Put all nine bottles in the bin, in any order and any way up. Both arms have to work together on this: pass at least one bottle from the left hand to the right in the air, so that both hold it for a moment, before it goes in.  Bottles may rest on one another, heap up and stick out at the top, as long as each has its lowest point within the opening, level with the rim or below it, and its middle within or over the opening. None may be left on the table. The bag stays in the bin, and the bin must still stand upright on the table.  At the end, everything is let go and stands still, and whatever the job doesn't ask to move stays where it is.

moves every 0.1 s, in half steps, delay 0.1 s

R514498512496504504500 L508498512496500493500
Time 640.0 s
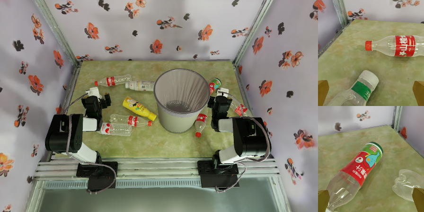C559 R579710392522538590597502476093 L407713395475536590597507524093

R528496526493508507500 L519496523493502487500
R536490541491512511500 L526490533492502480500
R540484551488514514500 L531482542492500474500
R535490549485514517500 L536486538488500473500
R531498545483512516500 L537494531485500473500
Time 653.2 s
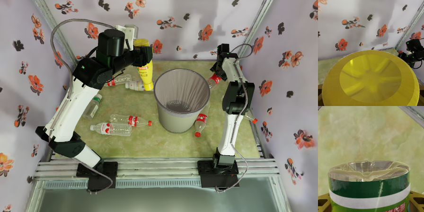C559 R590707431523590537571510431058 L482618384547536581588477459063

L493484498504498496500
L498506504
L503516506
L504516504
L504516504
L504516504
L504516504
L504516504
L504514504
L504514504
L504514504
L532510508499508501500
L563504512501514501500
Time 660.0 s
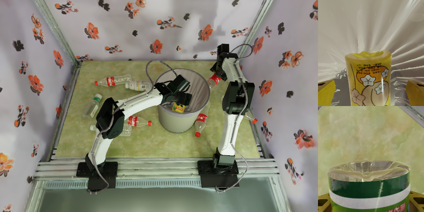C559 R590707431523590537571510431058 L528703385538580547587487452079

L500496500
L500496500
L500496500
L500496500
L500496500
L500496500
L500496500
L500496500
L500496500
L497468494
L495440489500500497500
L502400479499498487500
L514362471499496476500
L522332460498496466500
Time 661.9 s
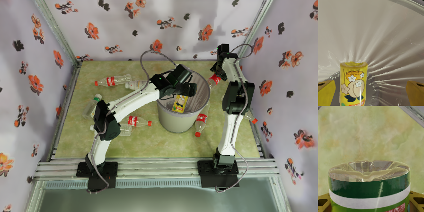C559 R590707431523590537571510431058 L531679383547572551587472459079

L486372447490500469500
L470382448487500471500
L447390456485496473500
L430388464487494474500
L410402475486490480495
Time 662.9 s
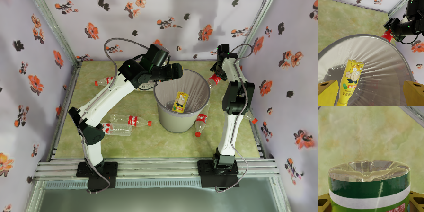C559 R590707431523590537571510431058 L511652381553566554584450479071

L433496473482494498500
L434498471482494498495
L430502470482494498495
L415510471479490501500
L431502471483492500500
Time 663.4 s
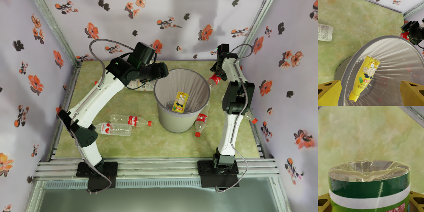C559 R590707431523590537571510431058 L496655382545572553587451494065

L436502467482492498495
L434512466480492497495
L422524467476488498500
L437514469480490497500
L444514464480490497500
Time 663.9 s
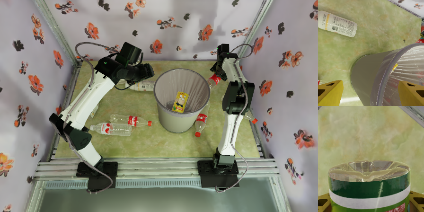C559 R590707431523590537571510431058 L480660383536578550588453510061

L444520462477490497500
L432530460473486498500
L446518466480490497500
L449520460479490495495
L449524458478488494495
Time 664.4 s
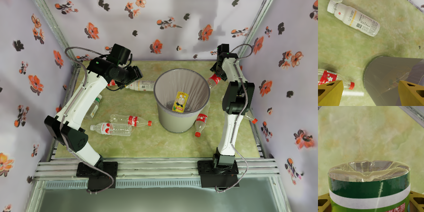C559 R590707431523590537571510431058 L468667383529584546587457525060

L439530456473484495494
L431536456473480495493
L433538453472480494494
L439538450472482494500
L442534450472482494500
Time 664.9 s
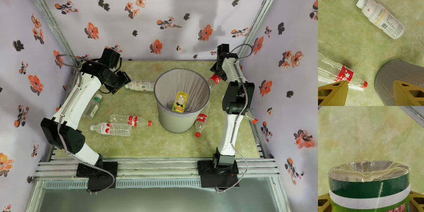C559 R590707431523590537571510431058 L454676381521590538581462544050

L442538447472480494500
L446536446473480492500
L448536442472480491500
L448534442473478489500
L454532442475480491500
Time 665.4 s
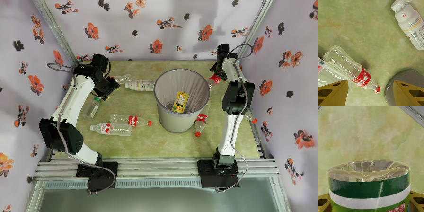C559 R590707431523590537571510431058 L439686377515595528572470563050

L454534439473478489500
L456534439475476488500
L461530441478478488500
L462530440478476488500
L462530440476474487500
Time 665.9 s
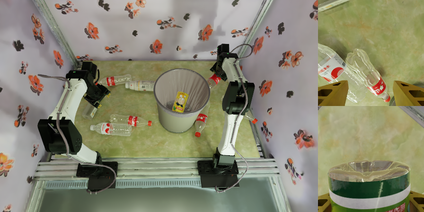C559 R590707431523590537571510431058 L426696372512598517559479578050

L469526444479476487500
L468528440479474487500
L469530438479472487500
L475524444482474487500
L475522447485474487500
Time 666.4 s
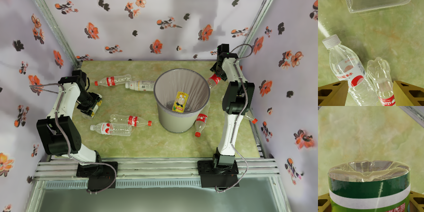C559 R590707431523590537571510431058 L415705363511599507542489590050

L477520450485474487500
L480522450486474485500
L495510460490482487500
L502506465492486488500
L507504469492488488500
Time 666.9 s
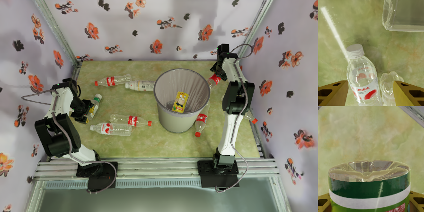C559 R590707431523590537571510431058 L407711357513599501526496597050

L504504466492486488500
L505504468492488488500
L508502471492490488500
L509500472493490490500
L511500473493490490500
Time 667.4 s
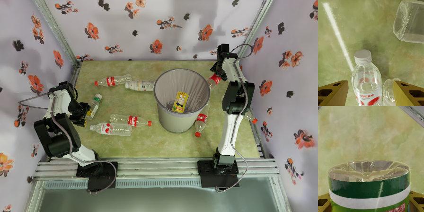C559 R590707431523590537571510431058 L403713354513599500518498598049

L511502471492490488500
L512500472492492488500
L515496475495494489500
L519494479495498489500
L522494482495498489500
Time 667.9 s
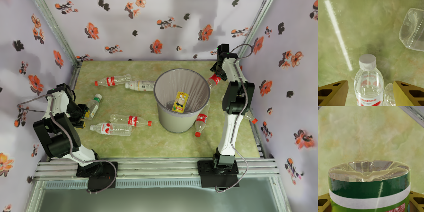C559 R590707431523590537571510431058 L402715352514599499513499599049

L522492482496500490500
L522492482495500489500
L522492482495500489500
L522492482496500490500
L519494482495500491500
L515494483495500494500
L510494488
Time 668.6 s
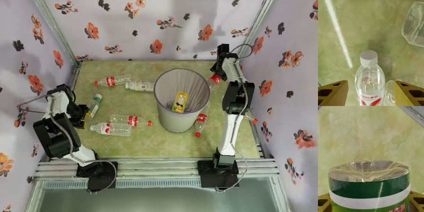C559 R590707431523590537571510431058 L403714351517598498513499599049

L504496493
hold
hold
hold
hold
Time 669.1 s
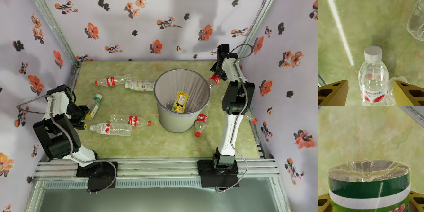C559 R590707431523590537571510431058 L404714350519598497513501599049

R491472511511500500500 L500506503501498501509
R484444521523502503500 L500510503501498501509
R481434524525502504500 L499512501501496501505
R478410526532502505500 L497520506
R469386529538500505500 L495526510
R461370531542500507500 L495530513506498503500
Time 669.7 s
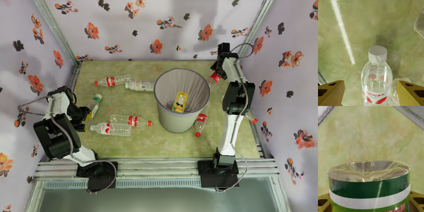C559 R590704434523588542570515431058 L405715348520598495511503599058

R464388529537498507500 L494524517507498504500
R464386529537498507500 L494526520508498503500
R464378529538496505500 L494530520508500503500
R461360531544496505500 L495534518506500503500
R465366527541496505500 L494528520506500503500
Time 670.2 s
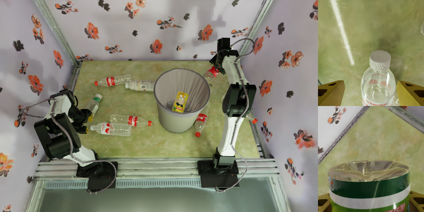C559 R586693437522582553570525433058 L405720347520598495510503599058

R464358523542494504500 L494528520506500503500
R464356520544492503500 L495532518
R458350520544490503500 L498536516
R463366519541492503500 L497532517
R461360514541490503500 L497530517
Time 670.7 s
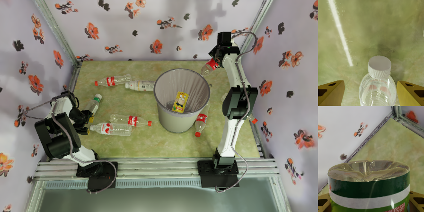C559 R581678439520573566572535440058 L405723348519598497510501599058

R459358509541490500500 L497530517
R456346506544488500500 L497532514
R460360505541488500500 L497530514
R459354500541488497500 L497528514
R459350497540486495500 L497526514
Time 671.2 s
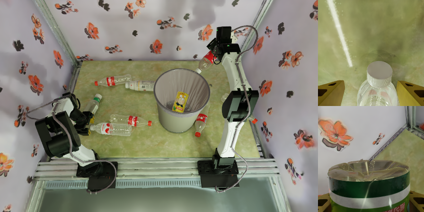C559 R576665440517563576574542448058 L406726348519598497510501600058

R452344493541484494500 L498528513
R461360493538486494500 L498524513
R458360485537486493500 L498524513
R454358480537484493500 L497524514
R444350476538482491500 L498526513
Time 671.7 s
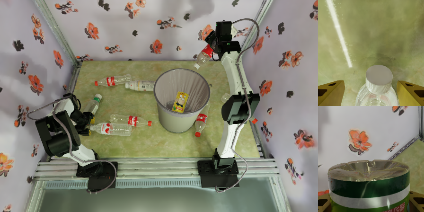C559 R569652439513554583579546458058 L406728348519598498510501600058

R457368478534486492500 L500524511
R453368470534486492500 L500522511501500501495
R450372465533484491500 L498522513501500501495
R439370459534482490500 L498524513501500501495
R429370448531480490500 L497522511501502501490
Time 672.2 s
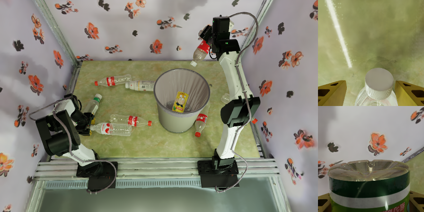C559 R560641436506547588584545470058 L406729348519598498510501600053

R429374443531480490500 L497520511500502500490
R431382439529480489500 L497516511500502500490
R455402449524486491500 L497516511500502500490
R456418445519486491500 L497514511501502501490
R452432441516486488500 L497514511501502501490
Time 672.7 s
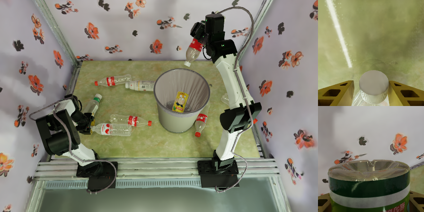C559 R545630428496539592589543486058 L406730348519598497510501600035

R440440430512482486500 L497512511501502501490
R454448436510486488500 L498508507501502501490
R464460430509488486500 L498504507501500501495
R470472424506490483500 L498504507501500501495
R466476417506488480500 L497504506501500501495
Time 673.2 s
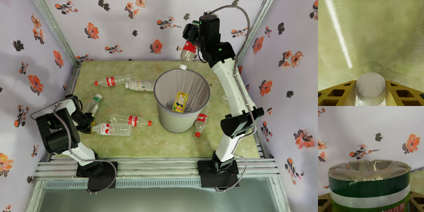C559 R535625419489536592593537497058 L406731349519598497510501599029

R466480411509488480500 L497502506501500501505
R476488407509492480500 L497502503
R491486432509496486500 L497500503
R490488440512498489500
R489502442510498490500
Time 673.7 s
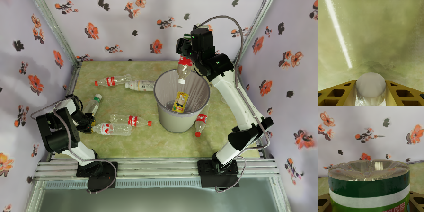C559 R527629403485540590596526504058 L406732349519598497510501599029

R490500452510498493500
R489500456511498495500
R491502459511500497500
R490502460511500497500
R490512466510500499500
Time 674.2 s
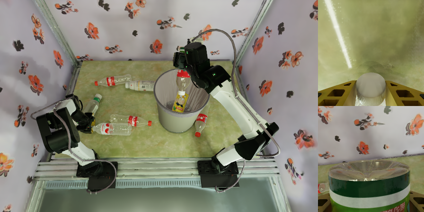C559 R524639394486545588598518507058 L406732350519598498510501599029

R492520471508502500500
R494530473506502500500
R495534477503504500500
R498538483504506502500
R498538486503508503500
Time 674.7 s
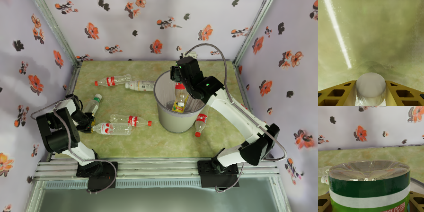C559 R522653388488551585599511508058 L406732350519598498510500599029

R502542490501510501500
R503542494501510501500
R504530499503510503500
R506538500501510501500
R506542503500512500500
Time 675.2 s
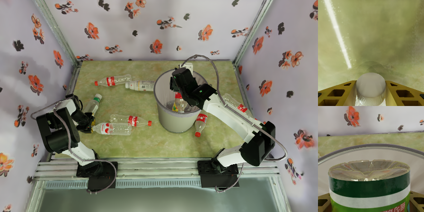C559 R523668386494558582600505504058 L406732350519598498510500599029

R507556504496514498500
R508562506494514497500
R510564507494514497500
R513558507494514497500
R510534510499512499500
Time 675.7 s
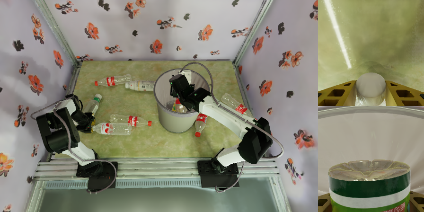C559 R524681385501564577600501498058 L406732350519598498510500599029

R510526510501512499500
R512522510501512499500
R514524509501512499500
R512522510501510499500
R511518509501510499500
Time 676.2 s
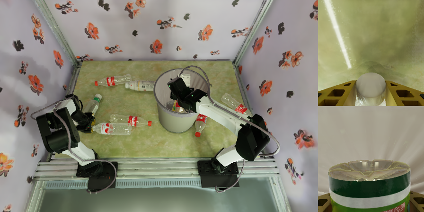C559 R526688385505567574600498495058 L406732350519598498510500599029

R511514509501510499500
R511514509501510499500
R513516507501510499500
R513516507503510497500
R511512509503508497518
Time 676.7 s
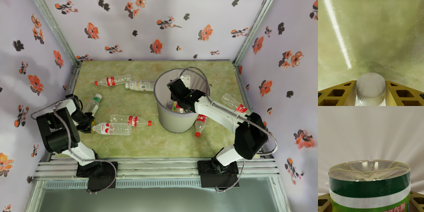C559 R527691385507569572600497493058 L406732350519598498510500599029

R508504509504508499518
R508500509506506500511
R507500507506506500500
R507500507504506499500
R507498507504506499500
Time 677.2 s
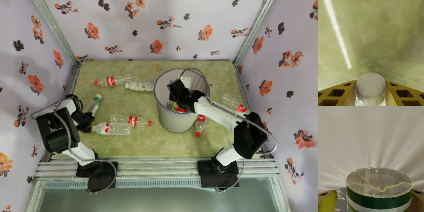C559 R527693386508569572600497492075 L406732350519598498510500599029

R505498506504504499500
R504498504
hold
hold
hold
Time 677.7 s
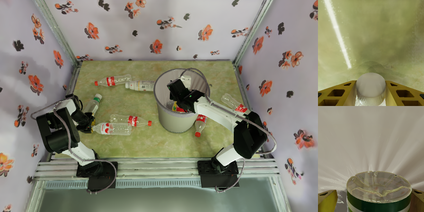C559 R528692387510567573599496490075 L406732350519598498510500599029

R499496496 L500490500
R497488491 L500482500501502501500
R496480487 L500472503501506501500
R495474486 L500462503503508503500
R493462484497498503500 L500452506504512504500
R489452483 L500444508507516507500
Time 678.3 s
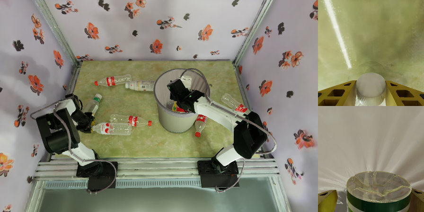C559 R528692386511567573599496488075 L406730350519598498511500599029

R481430485497492508500 L501434513508524512500
R475416485497486511500 L501430513510528513500
R468394489495478518500 L504418518512536516500
R461384490492470524500 L506408521515540519500
R466372485491462525500 L512398530521544522500
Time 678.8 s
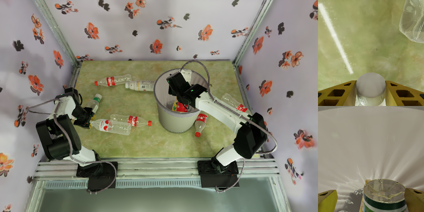C559 R524680388505567574600503491075 L407720354513599504523493597029

R476370481491458522500 L516394534522544523500
R495386469491456514500 L520392539526544522500
R505400459493456507500 L524392543528542521500
R523424448493458498500 L527396543528536518500
R533438444495462491500 L527400543529532516500
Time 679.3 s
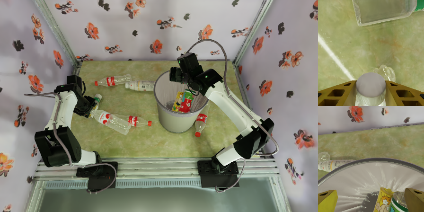C559 R524658389485566573599515506075 L412702362504598519548481586029

R536448444496466490500 L524410540527528513500
R545456443498470486505 L526412539528526512500
R558460442499474482505 L529408539529524511500
R565464441501476480500 L531406539532524511500
R567468442501478477500 L534400539534524509500
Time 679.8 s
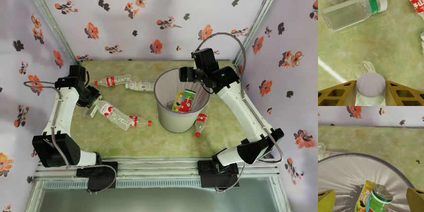C559 R535653385485569570599506515080 L418689370504594533562472574029

R567474445499478476500 L534398536535524508500
R567482448497478473500 L536396538538524508500
R566488454494480473506 L539394535538524508500
R563488457494482473506 L540392534539524507500
R561486459494482473500 L541386535541522505500
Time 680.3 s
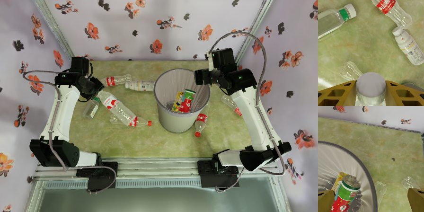C559 R552650381496571570598490516084 L426676376508588546571462559029

R558484462492482474500 L540384531541522505500
R558484465492482474500 L543382528542522507500
R555484468491482476500 L542384527542522507500
R550494475487480477505 L542384524542522507500
R546504481482480478505 L539380521544522505500
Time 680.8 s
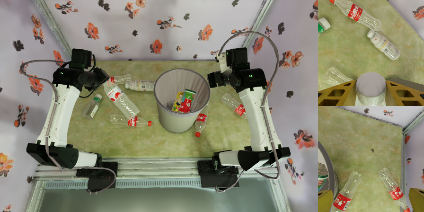C559 R568652379509575565595473517086 L435660379515579560578454542029

R541512488478480480500 L539380521544522505500
R535530497472478482500 L539380518545522507500
R531538501466478485500 L542382515545522507500
R527540502466478488500 L541386517545520507500
R522544506465476492500 L542382515547520506500
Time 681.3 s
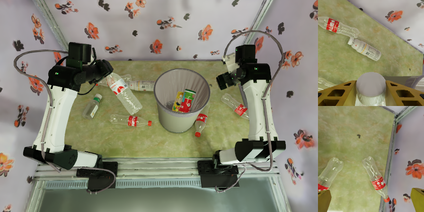C559 R581658380519582553590463524090 L444644379523568570583449522029

R522550506465476495500 L543378517549520506500
R520548506468478498500 L542380518548520504500
R515554508466476502500 L545380518548520504500
R512556510465476503500 L548382515548520504500
R511556512466478505500 L549384514548520504500
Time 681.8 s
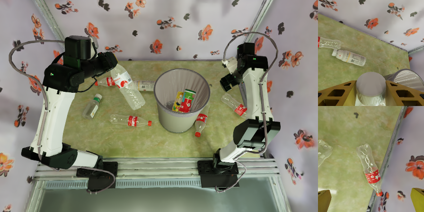C559 R590670385523591535586464537090 L452629379532555577586448502029

R508562512466478508500 L552390514548520501500
R505564509464478509500 L556392516548518501500
R507564510464480512500 L559394516547520500500
R505568509464480512500 L555402517542516498500
R503570506464480515500 L548410518541514497500
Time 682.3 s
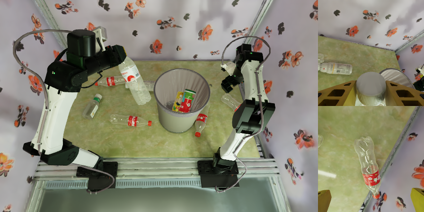C559 R596685392522596517583472549090 L463618379542543580585451481029

R500568500464480515500 L542418515537512495500
R500568500466482516500 L528428515533508497500
R500566497468482516500 L515432513530504494500
R499560493468484516500 L508436512527502494500
R492542488474486516500 L507440510526500495500
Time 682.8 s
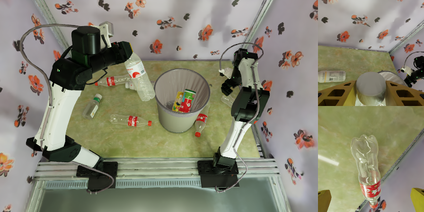C559 R602701397520598501580484558090 L469615380547538580584453473029

R489532488478486515500 L505442509524500494500
R486524483478488515500 L505442509524500494500
R486522483478488515500 L504448507521500494500
R485522481478490515500 L503460506516500496500
R484520477481490515500 L503476506511500497500
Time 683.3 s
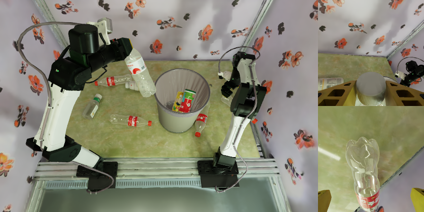C559 R604709399518598494578490562090 L469610381548531582583454469029

R482514475481492515500 L501490504
R484512477481492515500
R484514480481492515500 L501508501
R482516478481492515500 L501510499
R479508475483492514500 L501512499
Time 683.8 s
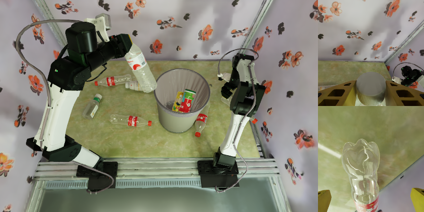C559 R605713400517598490577493564090 L469606382548526584583454467029

R479500475484494515500 L500512500
R479496475485494514500 L500508500
R478496474485494514500
R478496471485494514500 L497498497
R478496471485494514500 L497498497
